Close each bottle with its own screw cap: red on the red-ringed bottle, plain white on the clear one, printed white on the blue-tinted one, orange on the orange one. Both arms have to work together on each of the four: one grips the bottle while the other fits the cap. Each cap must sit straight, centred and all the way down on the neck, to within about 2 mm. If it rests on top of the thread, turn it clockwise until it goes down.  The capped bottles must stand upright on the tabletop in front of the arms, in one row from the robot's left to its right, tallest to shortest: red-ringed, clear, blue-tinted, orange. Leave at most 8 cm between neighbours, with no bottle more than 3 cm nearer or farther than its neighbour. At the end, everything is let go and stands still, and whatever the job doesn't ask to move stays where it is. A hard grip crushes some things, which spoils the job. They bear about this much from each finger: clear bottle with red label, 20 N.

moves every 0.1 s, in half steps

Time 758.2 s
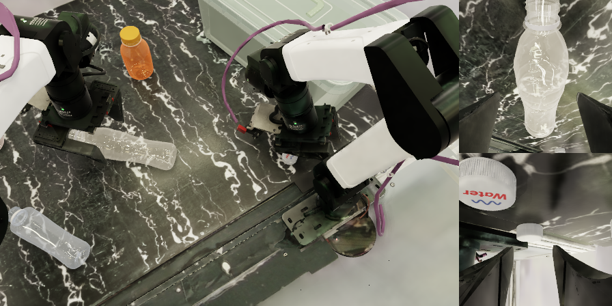C562 R551671342535593490527500596044 L442664343492600504522498598086

R506536490 L500562504
R505528492 L500548504
R506520490 L497536501
R507514488 L497532493
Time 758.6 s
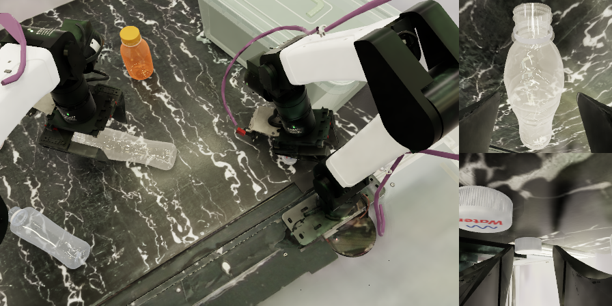C562 R550674343534593491527499596044 L443667345493599507522495597086

R509512485497500498493 L497530489493504503493
R511510483497500498493 L497530486493504503493
R511510483495500497486 L497528486492502502486
R511508483495500497486 L494528487492502502486
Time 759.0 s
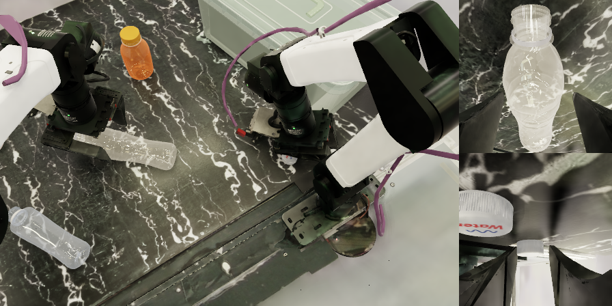C562 R550675343534594491527499596036 L443668345493599507522495597078

R509506485497500498486 L496524488493502503486
R505504492498500499486 L496522491493502503486
R505504492498500499493 L497518493494500501486
R504504493498500499493 L497512498497500501486
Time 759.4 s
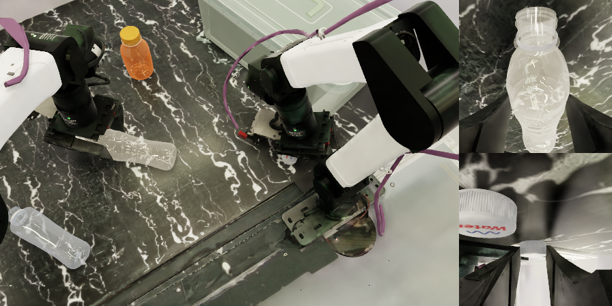C562 R551675342535593490527500596028 L442670344492600506523496597057

R503504492497500501493 L498512499497500501486
R503504492 L498512499497500501486
R503504492 L498512499497500501486
R501502494 L498512499497500501493
